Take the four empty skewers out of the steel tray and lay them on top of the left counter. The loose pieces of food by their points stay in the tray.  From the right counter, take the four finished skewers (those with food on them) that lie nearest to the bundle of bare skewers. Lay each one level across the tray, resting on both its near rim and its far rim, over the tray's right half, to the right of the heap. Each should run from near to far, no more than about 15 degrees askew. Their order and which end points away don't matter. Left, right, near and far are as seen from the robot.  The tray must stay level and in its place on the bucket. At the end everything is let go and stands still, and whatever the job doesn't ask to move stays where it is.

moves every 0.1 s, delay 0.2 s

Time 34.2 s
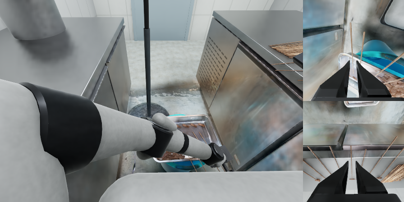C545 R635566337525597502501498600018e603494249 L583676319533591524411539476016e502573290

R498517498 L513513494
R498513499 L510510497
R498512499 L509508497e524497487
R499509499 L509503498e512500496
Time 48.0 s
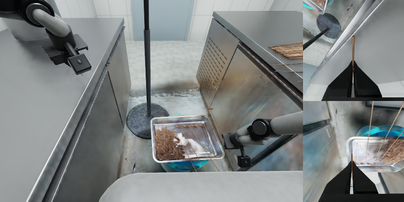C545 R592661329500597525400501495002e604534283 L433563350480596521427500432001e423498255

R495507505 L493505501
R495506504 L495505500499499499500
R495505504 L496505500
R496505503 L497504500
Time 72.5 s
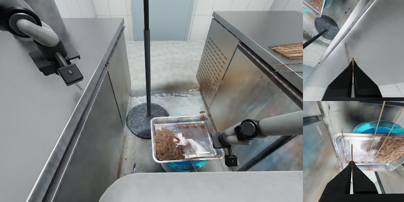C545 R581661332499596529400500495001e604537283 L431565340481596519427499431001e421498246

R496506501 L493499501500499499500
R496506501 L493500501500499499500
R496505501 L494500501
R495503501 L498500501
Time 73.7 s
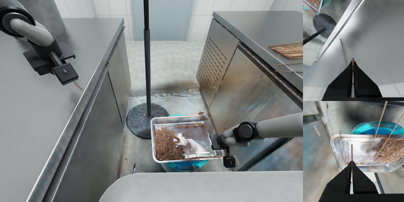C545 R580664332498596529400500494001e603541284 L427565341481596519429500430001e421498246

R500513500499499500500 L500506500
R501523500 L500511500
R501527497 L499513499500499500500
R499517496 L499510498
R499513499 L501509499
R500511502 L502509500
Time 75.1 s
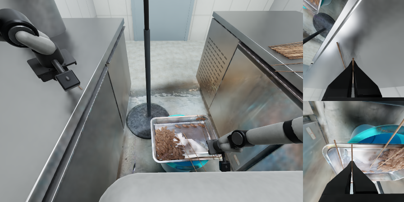C545 R580678332497596528400499493001e599552287 L427571341481596520429501429001e421499247

R500504500 L502505499
R500503500 L502504499
L502503500
L502503500
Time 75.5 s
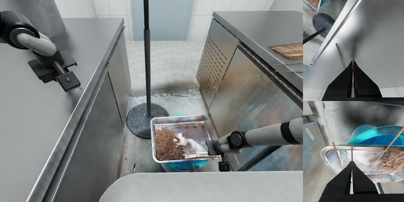C545 R580679332497596528400499493001e599553287 L427571341481596520429501429001e420499247

L501503499
L501503499
L501502500
hold
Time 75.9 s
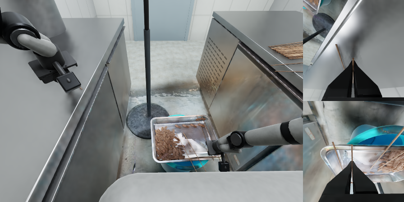C545 R580679333497596528400499493001e599553287 L427572340481596519429500429001e420499247

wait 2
R500500500500500500517 L500501500500500500517
R500500500500500500517 L500501500500500500517
R500501500500500500513 L500501500500500500514
R500501499
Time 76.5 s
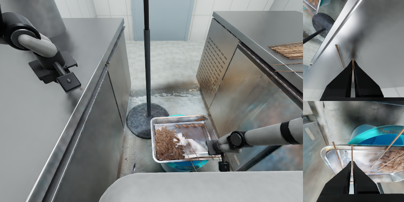C545 R580679333497596528400499493016e599553287 L427572341481596519429500429015e420499247

R501500500
R501500500
R500501500
R499489500 L501489500
R500478500 L501477500
R499466502 L513474500500503501500
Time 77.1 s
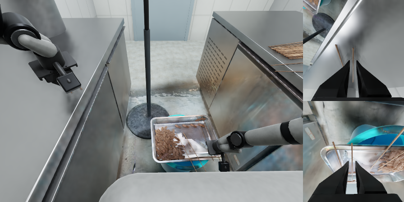C545 R579678333497596529400499492017e599551286 L427572340481596519429500429016e421499247

R507463501 L525474502502506501500
R506466499 L530482499501507501500
R504466500 L535488500501508501500
R503466498499502499500 L536491501502508501500
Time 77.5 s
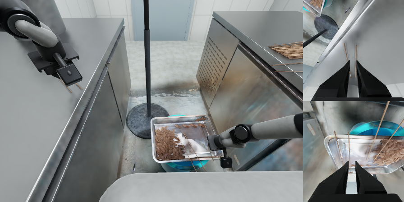C545 R578665334495595530400498491017e603541284 L434564340481596520425500433016e421498246

R504465499 L538494500501508501500
R505465501499503499500 L538496499501508501505
R504465500499504499500 L538497499501508501505
R503466499499505500500 L538498499501508500500
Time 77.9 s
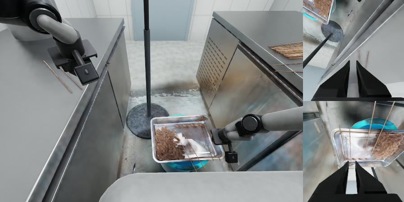C545 R578651334496596529400498493017e605530281 L448562340483596524419500442017e423497248

R503466499499506500500 L537501498501507500500
R504465500499506500500 L537503497501507500500
R504465501499506500500 L538505496501507500500
R504465502500508501500 L537507496501506499500
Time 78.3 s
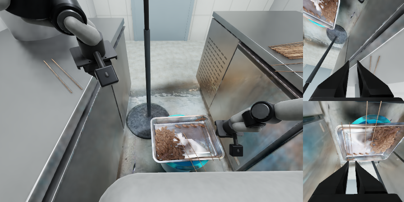C545 R579637335497596529400497500017e607521275 L463563339485595526413500450020e424496252

R503465501500509501500 L536509496501506499500
R502465503500509501500 L535510496500506500500
R502464504500509501500 L534514494500506500500
R503464504500510502500 L533517493500506499500
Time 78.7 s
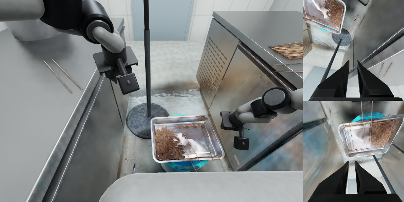C545 R580624335499596529401495512017e608513268 L477567338488595528410502457020e426496257

R503465503500510502500 L532520492499505498500
R503465503500510501500 L531520492499504498500
R501465502499510501500 L530523491499503498500
R501464503500509502500 L529524490499503499500
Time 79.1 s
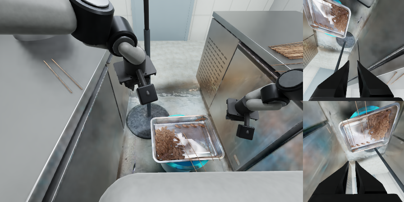C545 R581610337500596529404493525017e609507262 L490573336492595529407504463020e429497265

R501464503500509502500 L528525490499503498500
R501465502500510502500 L528526490499503498500
R500465502500510502500 L525527489498502498500
R501465502500510502505 L525527489498502498500
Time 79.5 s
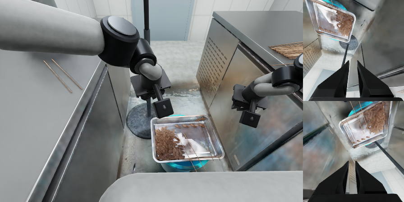C545 R582596339502596529408490539017e608503255 L500583332495596528406506465020e432500273

R501465502500509501505 L526527489499502498500
R500465502500509501500 L526527489499502498500
R501466503501510502500 L526527488498503497500
R504467504501511502500 L526528489498502497500
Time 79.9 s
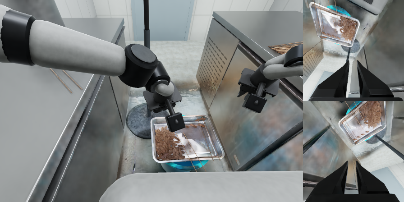C545 R583582340504596529415488551021e608499250 L510594328498596527406508466020e436505282

R506468504501512502500 L524528490499502498500
R510471505501512501500 L524528492499501498500
R514475506501513501500 L524528491499501498500
R517479506500514501500 L524527491499501498500e522520520
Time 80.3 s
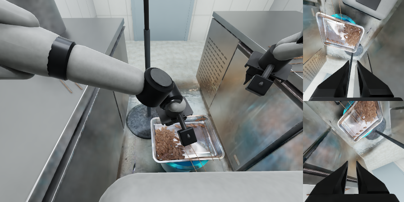C545 R584570342505595529424485563021e607497246 L520604324503597525406511469020e442512291

R518483507500513501500 L524528490498502498500
R519486508500513500500 L525527492
R519489507500513500500 L524528491499501498500
R520492507500513501500 L526528490499502498500
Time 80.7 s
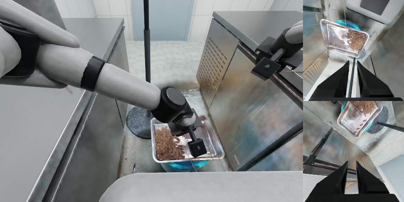C545 R592563345510595529437484576021e607497245 L529615320506597524405513470020e450520298

R521494508500513501500 L525528491498501498500
R522496508500513500500 L525527491498501498500
R522501507499513501500 L524528490499501497500
R524503507499513501500 L524528490
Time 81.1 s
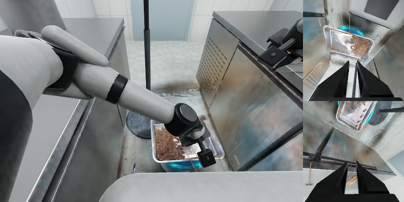C545 R601559349515595528452482586021e607496247 L539625316509597522405515472020e458531303

R525504508499513501500 L524528491499501498500
R524505508498513501500 L526527491498502498500
R523505508498513501500 L524529492498501498500
R523506507499512500500 L524529491499501498500
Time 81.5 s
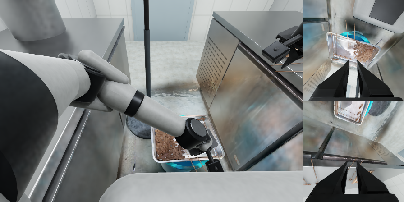C545 R611560352519595525468482593021e607497250 L548636313512597521406518472020e466542305

R523506507499512501500 L521531493
R524505508499513501500 L518533496499501498500
R522505507499512501500 L515531499
R512505504498507501500 L509521498
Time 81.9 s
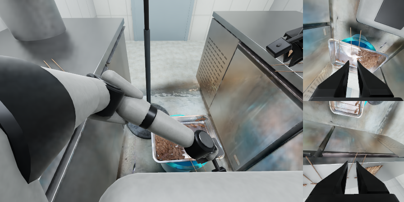C545 R622560356524595521485482597021e606498255 L556648311515597520406520473020e473552305

R509504503498506501500 L508517499
R509503504499507501500 L506517502
R510504503499507501500 L502518503
R508504502499505501500 L503514501
